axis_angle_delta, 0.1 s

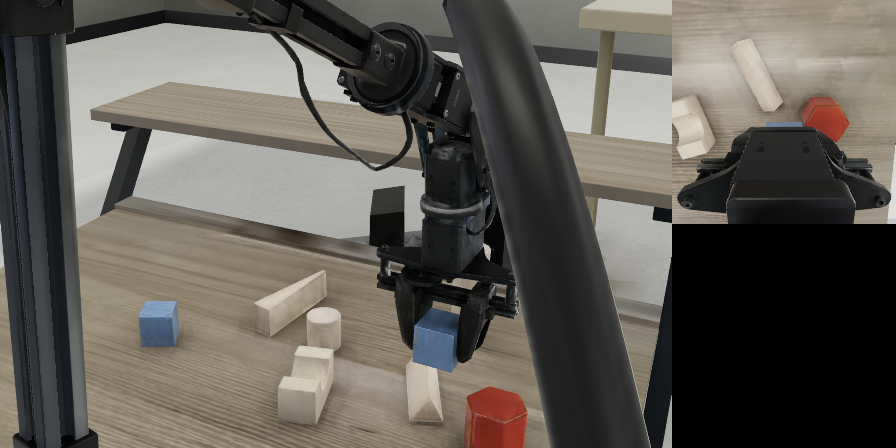R 291 -62 84, 2 0 -100, -1 -100 0, 28. Camera -190 -231 378, 82 43 -39, 46 -89 0

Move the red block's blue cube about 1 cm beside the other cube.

position: -0.4 3.6 -0.2; rotation: -0.08 0.14 0.99 2.8; gripper: 0.0
